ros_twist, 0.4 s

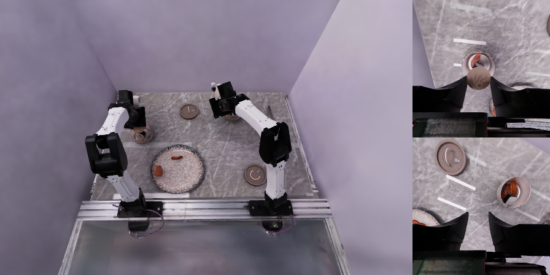R 467 -74 141, 56 26 -78, 42 -91 0, 51. L 402 354 113, 45 6 -89, 10 -99 -1, 56. Camera -177 20 954, 52 -2 -86, -1 -100 2

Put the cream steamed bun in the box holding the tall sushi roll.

right_twist: {linear: {x: -0.005, y: 0.005, z: -0.002}, angular: {x: 0.00, y: 0.00, z: 0.00}}
right_gripper: {position: 0.053}
left_twist: {linear: {x: 0.027, y: -0.005, z: -0.034}, angular: {x: 0.00, y: 0.02, z: -0.59}}
left_gripper: {position: 0.048}
